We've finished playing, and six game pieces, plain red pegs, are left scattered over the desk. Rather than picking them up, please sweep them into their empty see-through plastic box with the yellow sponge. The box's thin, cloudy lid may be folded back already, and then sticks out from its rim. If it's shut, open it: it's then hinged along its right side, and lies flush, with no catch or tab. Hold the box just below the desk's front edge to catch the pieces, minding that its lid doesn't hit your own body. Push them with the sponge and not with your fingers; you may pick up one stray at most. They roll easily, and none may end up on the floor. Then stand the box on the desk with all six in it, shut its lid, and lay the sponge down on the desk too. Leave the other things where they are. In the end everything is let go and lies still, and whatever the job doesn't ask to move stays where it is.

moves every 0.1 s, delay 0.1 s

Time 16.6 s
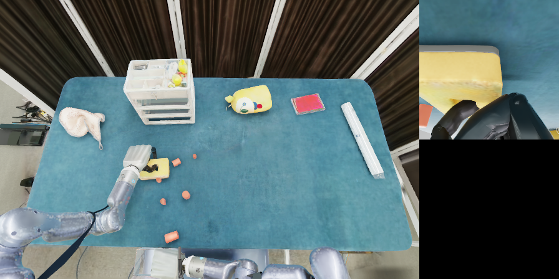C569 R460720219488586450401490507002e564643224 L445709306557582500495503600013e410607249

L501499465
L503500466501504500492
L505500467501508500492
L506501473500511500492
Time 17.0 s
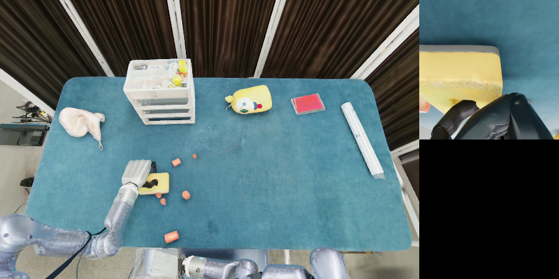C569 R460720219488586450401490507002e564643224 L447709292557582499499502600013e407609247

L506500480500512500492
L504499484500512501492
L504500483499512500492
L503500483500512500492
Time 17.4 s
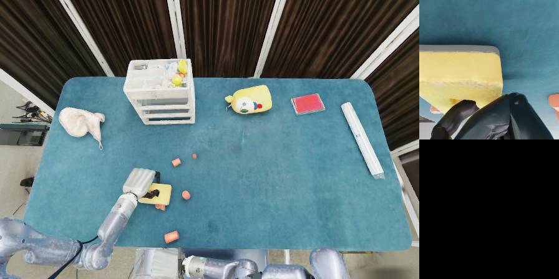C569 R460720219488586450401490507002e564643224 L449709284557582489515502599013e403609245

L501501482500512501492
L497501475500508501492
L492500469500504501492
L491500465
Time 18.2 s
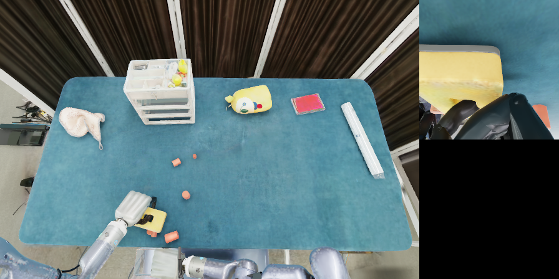C569 R460720219488586450401490507002e564643224 L446709262554582482529503596013e395612237

L493500471
L495500475
L495500477
L499496494
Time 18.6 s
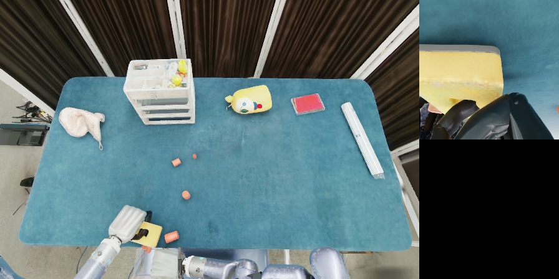C569 R460720219488586450401490507002e564643224 L443709251554582482529503596013e391614232

L503492508
L504491516
L502494510
L502488508
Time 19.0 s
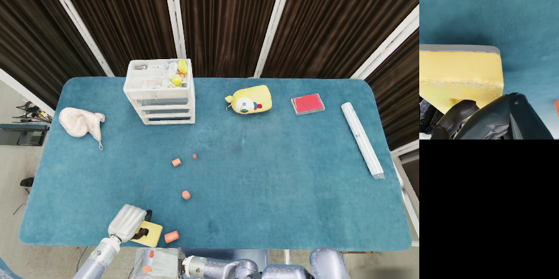C569 R460720219488586450401490507002e564643224 L444707252554582482529503596013e391613232

L502481509
L501486508
L499495503
hold
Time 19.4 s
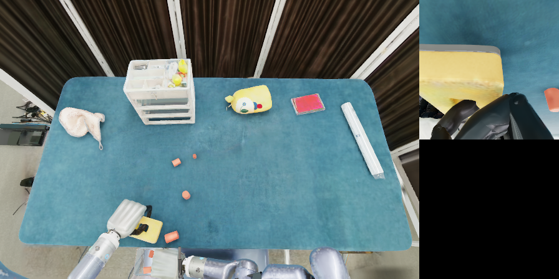C569 R460720219488586450401490507002e564643224 L444702256554582482529502596013e391608235

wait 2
L503499512
L506498524
L508497534501498500492
L506498535500496500492
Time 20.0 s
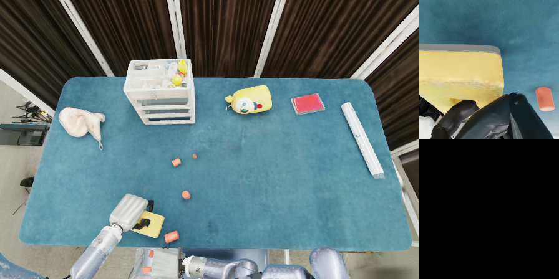C569 R460720219488586450401490507002e564643224 L446701262554582482528503596013e393605238

L505498536500494500492
L503499537500492500492
L503500537500490500492
L503500536500490500492
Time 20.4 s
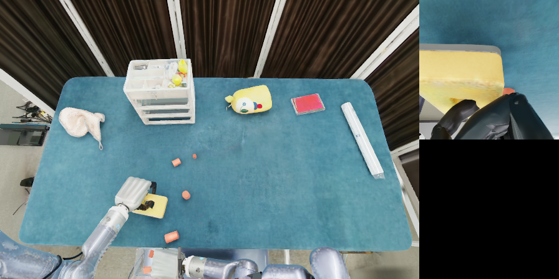C569 R460720219488586450401490507002e564643224 L448701276556582487519503598013e398602243

L504500535500490500492
L503500535500490500492
L504501535500490500492
L503501536500490500492
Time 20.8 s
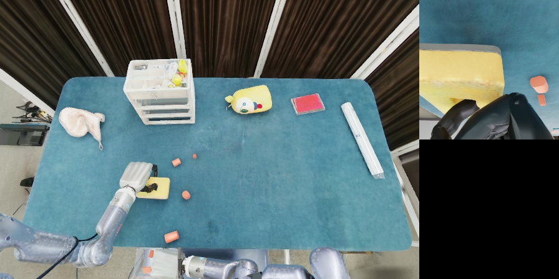C569 R460720219488586450401490507002e564643224 L449701291557582495505503600013e404602247

L504500536500489499492
L504500536500489499492
L504501535500490500492
L504500535500490500492
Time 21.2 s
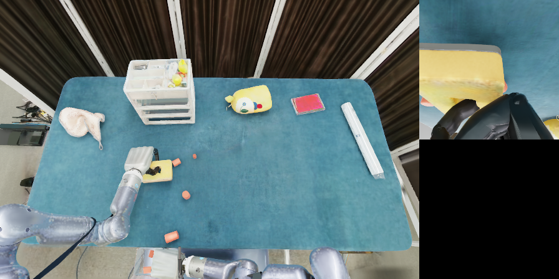C569 R460720219488586450401490507002e564643224 L450701306557582504490502599013e412602251

L504500535499490499492
L504500535499490499492
L504501535500489500492
L505501535500489499492
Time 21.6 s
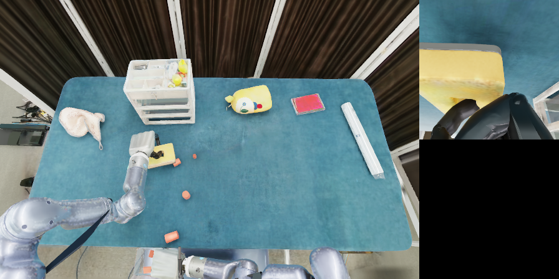C569 R460720219488586450401490507002e564643224 L451700320555582512475502597013e420603254

L506510525500492499492
L506518515500494499492
L508524496499497499492
L509522487
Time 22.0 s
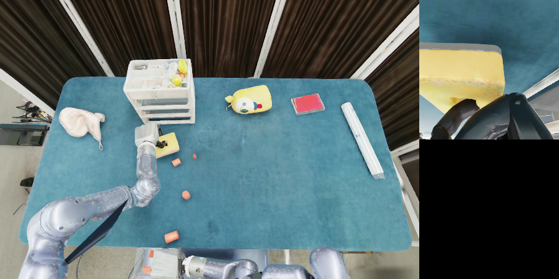C569 R460720219488586450401490507002e564643224 L452705329554582518465502594013e429609254

L507513485500504500492
L507505487500507501492
L506500491500510501492
L507500492500512501492
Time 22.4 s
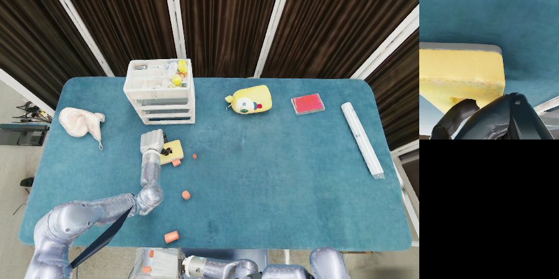C569 R460720219488586450401490507002e564643224 L457709324556582514472503596013e429612253

L506500492500512501492
L507500491500512500492
L507500491500512500492
L506501491500513500492
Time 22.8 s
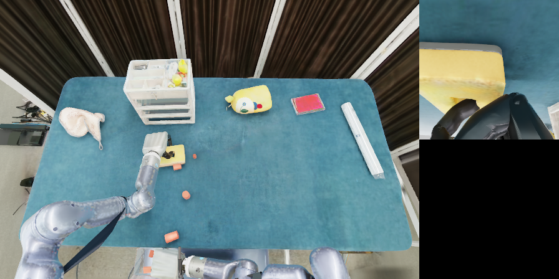C569 R460720219488586450401490507002e564643224 L460709321557582505488503599013e425611253

L506501490500513500492
L504501489500513501492
L504500490500512501492
L504500490500512501492
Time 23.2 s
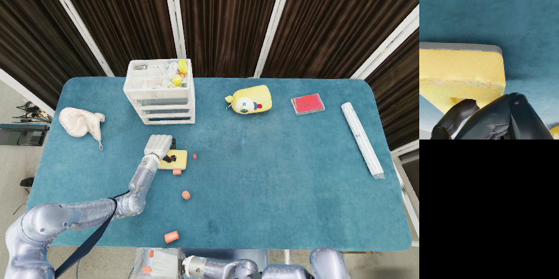C569 R460720219488586450401490507002e564643224 L463709317557582494506502600013e420610252

L504501489500513500492
L503501489500513500492
L502501488500512501492
L502500489500512501492
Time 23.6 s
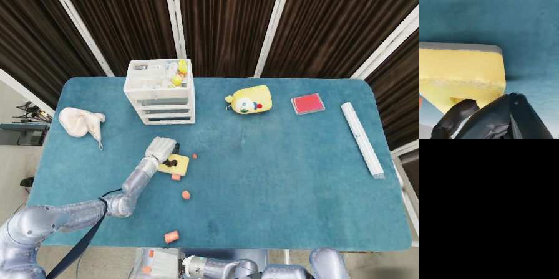C569 R460720219488586450401490507002e564643224 L465709312555582484524503597013e415609250

L500500486500511500492
L497500484500510501492
L492500476500505501492
L489500469
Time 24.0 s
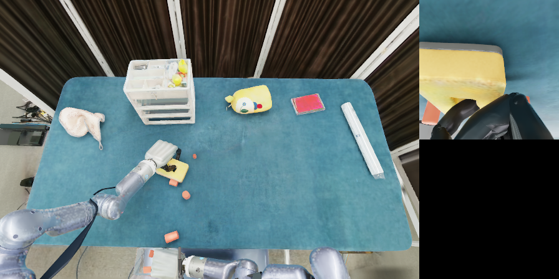C569 R460720219488586450401490507002e564643224 L465709306552582477537503593013e409609248

L486501465
L485500467
L485500467
L485500467
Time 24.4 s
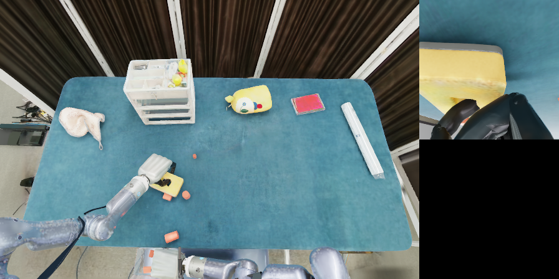C569 R460720219488586450401490507002e564643224 L460709293552582476538503593013e402608244

L486500466
L486500466
L486500466
L486500467
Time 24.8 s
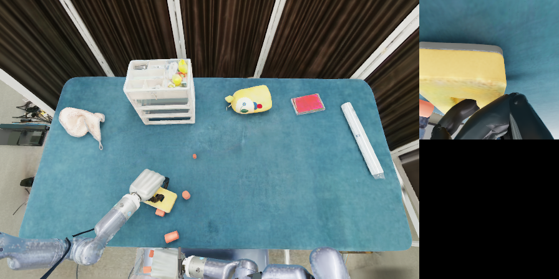C569 R460720219488586450401490507002e564643224 L454709279552582476538503593013e396608239

L486500467
L486500466
L486500466
L486500466
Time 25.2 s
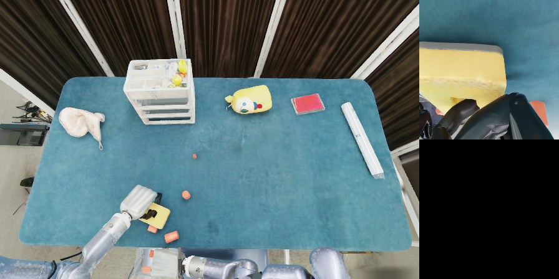C569 R460720219488586450401490507002e564643224 L449709265552582476537503593013e390610232

L487500469
L488500472
L490499476
L491500478
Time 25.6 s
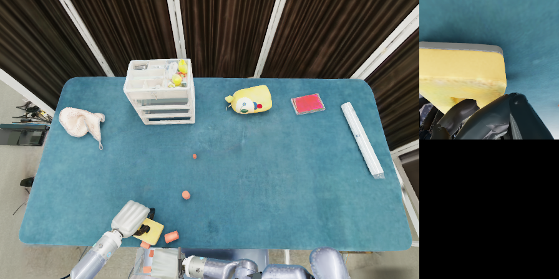C569 R460720219488586450401490507002e564643224 L444709253552582476537503593013e385611225

L498496495
L503492509
L505490516
L503494510
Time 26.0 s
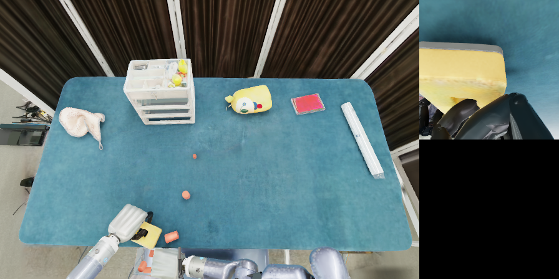C569 R460720219488586450401490507002e564643224 L443708251552582476537503593013e384610224

L503489508
L503481509
L502486507
L500495503
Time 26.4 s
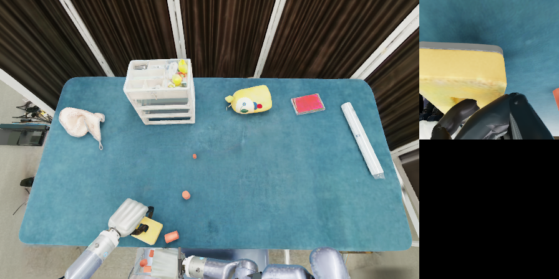C569 R460720219488586450401490507002e564643224 L445702256552582476537503593013e384605227

hold
hold
hold
L500500512
L500500524
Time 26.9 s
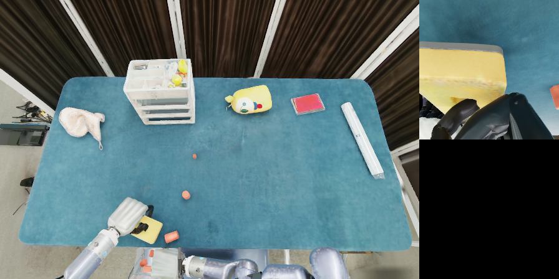C569 R460720219488586450401490507002e564643224 L445702256552582476537503593013e385604228

R508500499500499500500 L501499535501498500492
R516500498500498500500 L503500536501496500492
R521501499501497499500 L506501537500494500492
R521500499 L508502536500492500492
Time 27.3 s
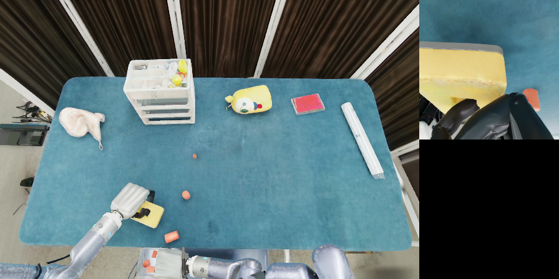C569 R464720218489586450401490506002e566641225 L446702269553582479533503594013e388602233

R521500499 L509502536500491500492
R521500499500498500500 L509502535500491499492
R521500500e508488510 L509502535500491499492
R521500501 L509503535500491500492
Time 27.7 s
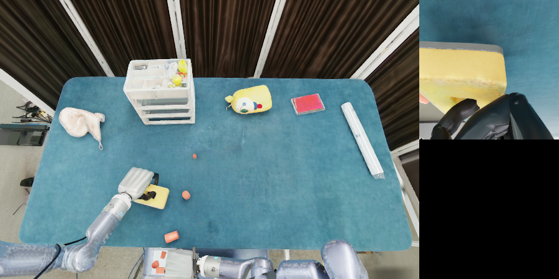C569 R472719218490586449401491504002e571637228 L449702284555582486522503598013e395603239

R520500500 L510502535500490500492
R518501500 L510502535500490500492
R510500500 L510502535500490499492
R504500499 L509502535500491499492
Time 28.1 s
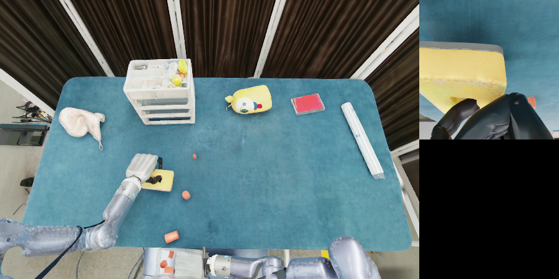C569 R479720219491586450400491503002e573633230 L452703298556582493508502600013e403605245

L509503535499491500492
L509503535500491500492
L511502535500491499492
L510503534500490499492
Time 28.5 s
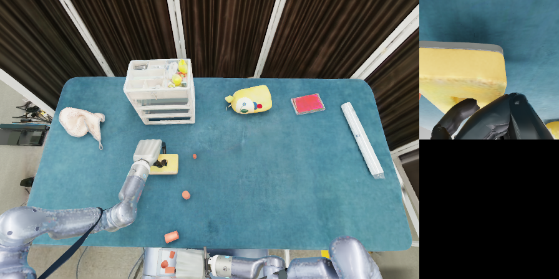C569 R479719218490586450400490503002e574633230 L455704313557582501495502600013e413607250

L511502535500490499492
L512503533499491499492
L519505529500493499492
L525507525500494499492
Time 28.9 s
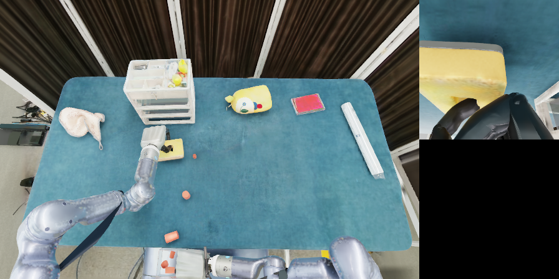C569 R480719218490586450400491503002e574633230 L459705327556582508482502598013e426611253

L533509515
L536509510
L529509497
L521507487
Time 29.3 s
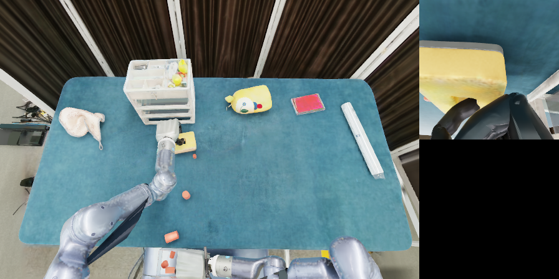C569 R480719218490586450400491503002e574633230 L471708333556582510479502598013e439616252

L512504482500503500492
L509501480500506501492
L505500483500509501492
L505500487500511500492
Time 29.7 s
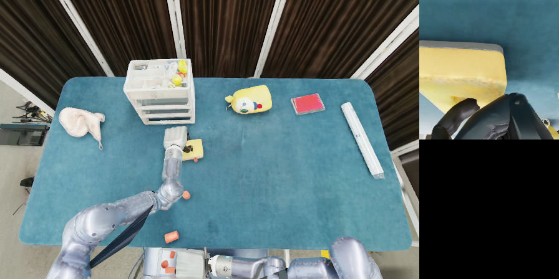C569 R480719218490586450400491503002e574633230 L477709326557582506485503599013e440616252

L505500487500512501492
L505501486500513501492
L505501486500513500492
L503501487500512500492
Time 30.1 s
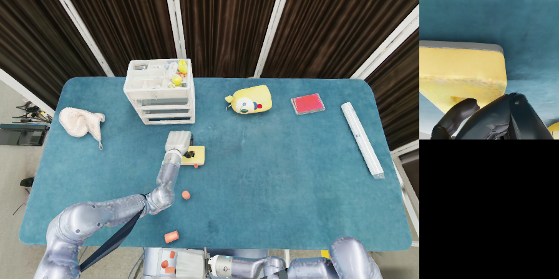C569 R480719218490586450400491503002e574633230 L480709321557582497502503600013e433614253

L503500486500512500492
L503500485500513500492
L499501478500510501492
L495501471500507501492
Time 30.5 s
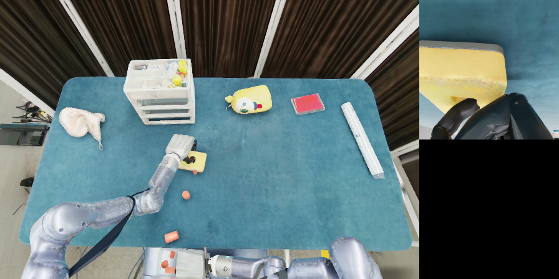C569 R480719218490586450400491503002e574633230 L481709315556582487519503598013e427613252

L492501466500504500492
L489500467
L488500466
L489500465
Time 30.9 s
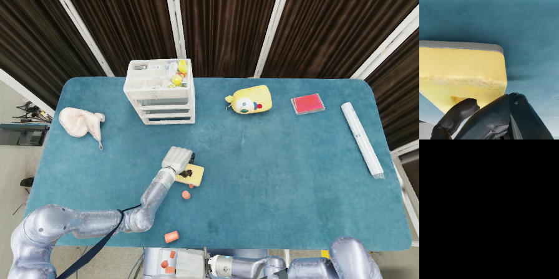C569 R480719218490586450400491503002e574633230 L479709301555582484524503597013e419613251

L489501465
L489500465
L489500466
L489500465
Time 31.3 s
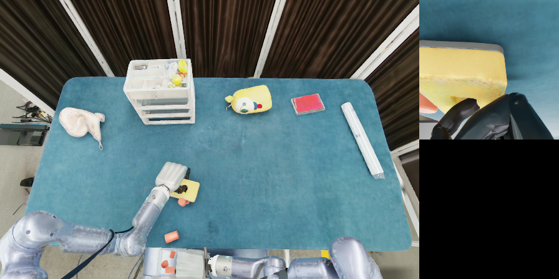C569 R480719218490586450400491503002e574633230 L475709287555582484524503597013e414615248

L489500465
L491501464
L491501464
L491500464
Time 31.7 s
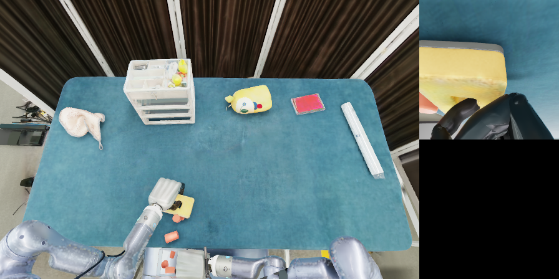C569 R480719218490586450400491503002e574633230 L470709273555582484524503597013e409619243

L491500464
L491500464
L492500467
L493500470
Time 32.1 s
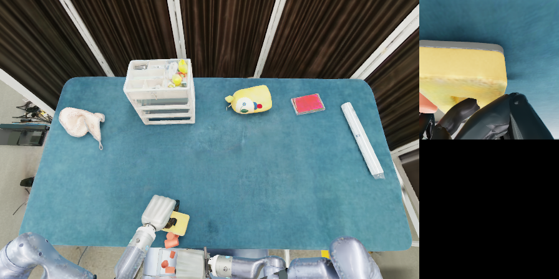C569 R480719218490586450400491503002e574633230 L466709259555582484524503597013e405624238

L494500474
L494500476
L499496494
L503493509
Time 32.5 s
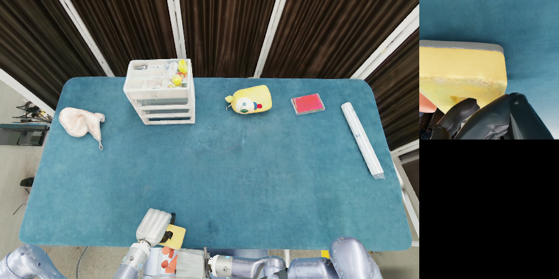C569 R480719218491586450400491503002e574633230 L464709249555582484524503597013e403627233

L504491516
L501494511
L501494506
L501493504
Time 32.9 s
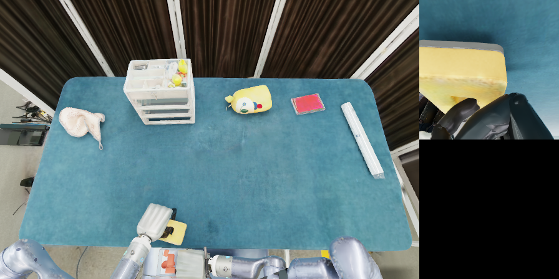C569 R480720218491586450400491503002e574633230 L465706254555582484524503597013e403625235

L501492504
L500493504
L500493504
L500493504
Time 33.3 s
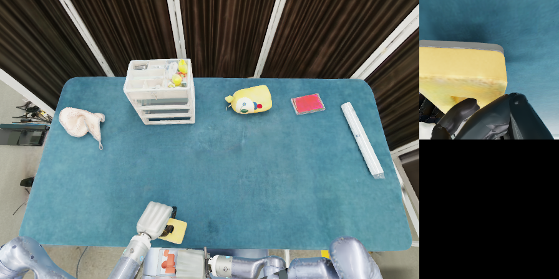C569 R480720218491586450400491503002e574633230 L465704255555582484524503597013e402623237

L500494504
L500497503
hold
hold
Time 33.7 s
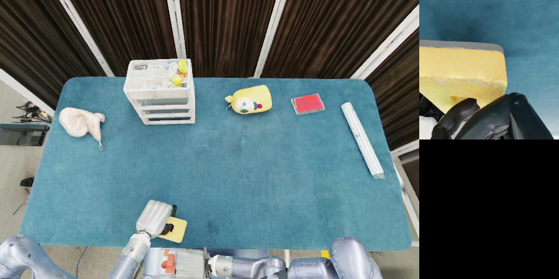C569 R480720218491586450400491503002e574633230 L465702256555582484524503597013e402621238

hold
R500489498498500500500 L489499503
R501478496496500500500 L479499506
R502470499496500500500 L470501508
R505468501497500499500 L469501509
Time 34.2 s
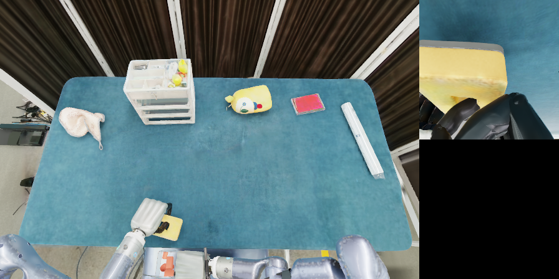C569 R480713217490584447401490503002e577630231 L460701258556581484523503597013e399617237

R505466501497500499500 L467501509
R506466501497500500500 L467500509
R507468504498500500500 L467501508500499501492
R508468506498500499500 L467501508
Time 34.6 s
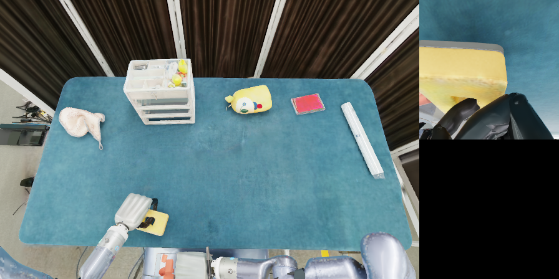C569 R481701217491582444400491503002e583623232 L450701261556581484523503597013e393609236

R509479516 L467501508
R512491526501500500500 L467500508
R514499533504499500500 L467501508
R514501533504499500500 L467501508
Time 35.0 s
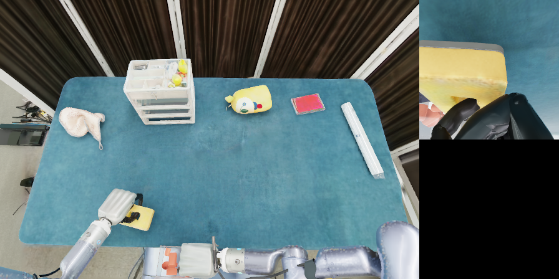C569 R486693224490581442400491504002e584610238 L435701265556581485522503598013e389601234

R513501534504499500500 L467501508
R513502533504499500500 L467501508
R513501533504499500500 L467501507
R513501532503499500500 L467501508
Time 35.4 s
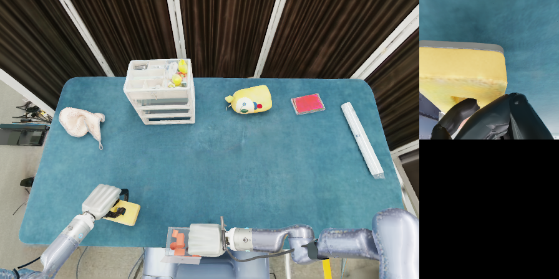C569 R492693237490583445401491504002e579602244 L423701269556581485522502598013e386597232

R513501533503499500500 L467502507500500501492
R513501533504499500500 L468503507
R512504531504499500500 L472512505
R511506529 L477519505
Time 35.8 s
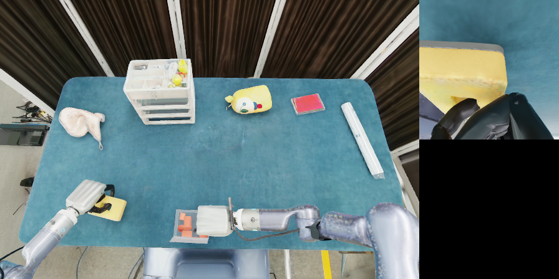C569 R496693249490585447401490503002e576599246 L412701272557581486521502598013e385596230

R506512518 L487522501
R502516508 L493519499
R499511499500499500533 L498511498499500500532
R500504499501500500533 L499505498499499500532
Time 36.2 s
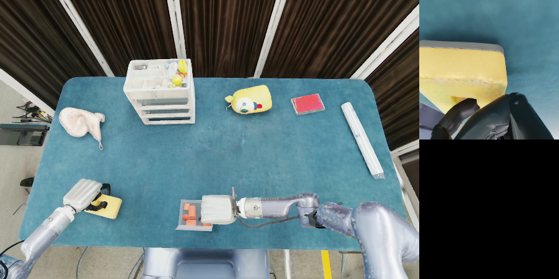C569 R499698257491586449400490502006e573603247 L405709274556582486522502598015e385603229

R500501500501500500522 L500502499500500500520
R500501501500501500506 L500502499500500500506
L501501498
hold
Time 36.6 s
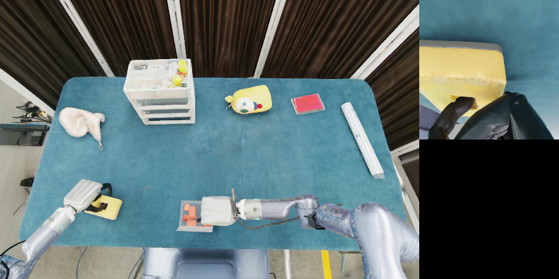C569 R499699256491586450401490502026e573603247 L405709274555582486521503598033e385603229

hold
R500490501 L500488500
R500481501 L500475500
R499473501501500499500 L497466501
